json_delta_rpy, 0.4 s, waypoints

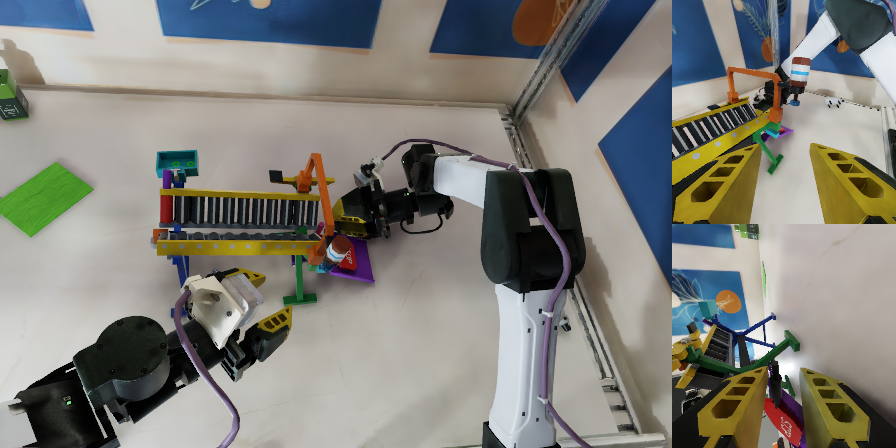R 418 -116 41, -8 95 -29, 1 -29 -96, 30. L 214 -2 187, 61 -77 -17, -79 -62 0, 46. Camera -1 -2 699, 53 -14 -84, -8 -99 12

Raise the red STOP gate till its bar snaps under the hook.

{"right": {"position": {"x": 0.0, "y": 4.4, "z": 7.8}, "rotation": {"roll": 0.3, "pitch": -1.8, "yaw": -0.1}, "grip": 0.31}, "left": {"position": {"x": 0.2, "y": 0.2, "z": -0.3}, "rotation": {"roll": 0.2, "pitch": -0.3, "yaw": -0.2}}}
